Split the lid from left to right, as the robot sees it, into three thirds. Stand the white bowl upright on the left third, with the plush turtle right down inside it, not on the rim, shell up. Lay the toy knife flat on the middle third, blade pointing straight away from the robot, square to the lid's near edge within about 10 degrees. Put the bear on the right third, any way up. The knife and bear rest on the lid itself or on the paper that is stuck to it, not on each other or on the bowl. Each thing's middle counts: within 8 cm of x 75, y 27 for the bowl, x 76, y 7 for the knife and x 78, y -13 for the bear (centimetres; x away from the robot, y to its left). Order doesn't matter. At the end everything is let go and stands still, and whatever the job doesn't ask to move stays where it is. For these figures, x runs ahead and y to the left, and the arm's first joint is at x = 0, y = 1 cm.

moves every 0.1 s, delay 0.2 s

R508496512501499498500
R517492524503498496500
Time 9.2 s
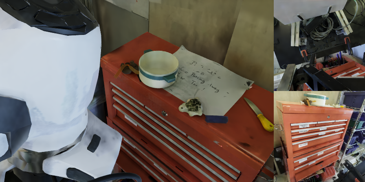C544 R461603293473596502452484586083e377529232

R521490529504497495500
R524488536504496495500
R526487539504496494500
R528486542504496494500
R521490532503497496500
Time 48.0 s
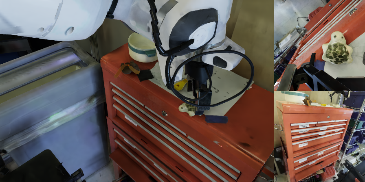C544 R541628367507600499492502600083e445531297

R497510500
R497510500
R497509500
R496507500
R496505499
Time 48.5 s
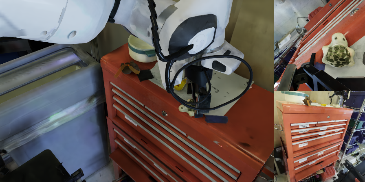C544 R541630367507600499492502600083e445532297

R496503499
R496502499
R496502499
R496502499
R496501499501500500460
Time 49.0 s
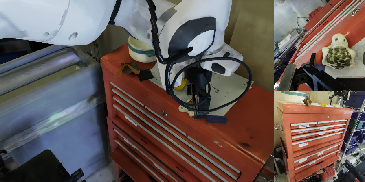C544 R541632367507600499492502600083e445532297

R497499499501500500460
R497498499501500500460
R497497498501500500460
R498497498500500500460
R498497498500500500460
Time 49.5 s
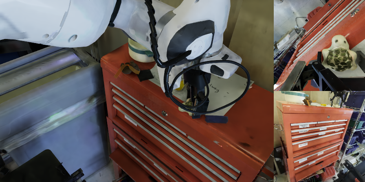C544 R540633368507600500493500600053e445532297

R499499499500500500460
R500500499500500500460
R500501500500500500460
hold
hold
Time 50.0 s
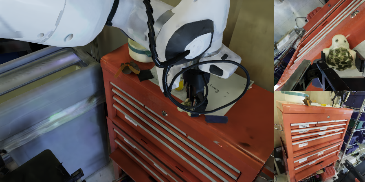C544 R540632367507600501493500600050e444531296

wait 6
R501483500
R501466501
R495453511500496500490
R488445519499493500490
R481457529499489500490
R478472536498486499490
R477486539497485499490
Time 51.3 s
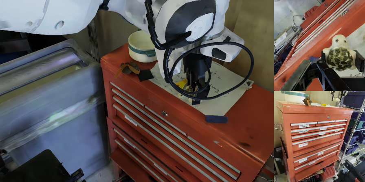C544 R539620371508600504488497599050e443529295

R484495529497488499490
R486497529496488499490
R488498531496487498490
R486497537496486498490
R489498532496488498490
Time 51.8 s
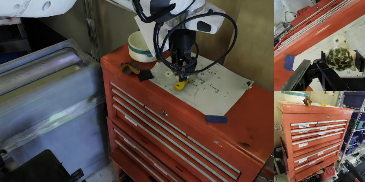C544 R530613385508599508472495596050e440529296

R488498533496488497490
R488497535497487497490
R486496538497486497490
R490497532496489497490
R489498533496488497490
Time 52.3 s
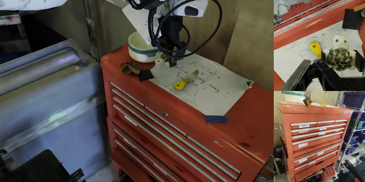C544 R523611399508599511456494590050e440532301

R489498536496487496490
R486498540496486496490
R489499533496489496490
R489499535496488496490
R490499534497487496490
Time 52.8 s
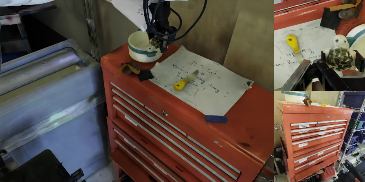C544 R516609413509599513442495581050e441535306

R490499534497487496490
R491500531496489496490
R496502521496492497490
R498507517496494497490
R500510514496496497490
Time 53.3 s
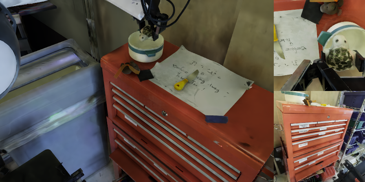C544 R510607425509598515430496571050e441540312

R500512512496496497490
R499512511496497497490
R499511510496497497490
R499510509496497497490
R499509508496497497490
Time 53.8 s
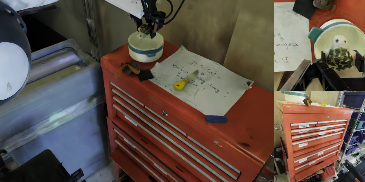C544 R508609430509598516426496567050e442544315

R499509508496498497490
R500508506496498497490
R501507504496499498490
R502506502496499498490
R503505501496500498490
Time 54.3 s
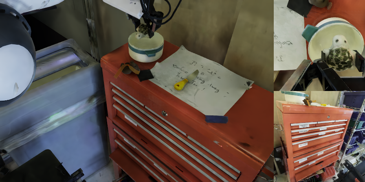C544 R507611433510598516424497565050e442546317

R502505500496500498490
R502505499496500498490
R502505500497500498490
R501503501
R501502500
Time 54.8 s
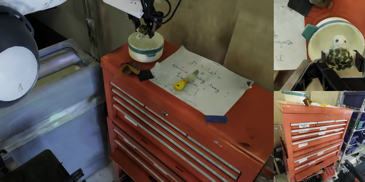C544 R508611433510598514424499565050e442547318

hold
R501499499
R501499499
hold
hold
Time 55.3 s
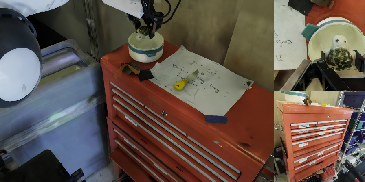C544 R508612433511599513423500564050e442549319

hold
hold
hold
hold
R501512501
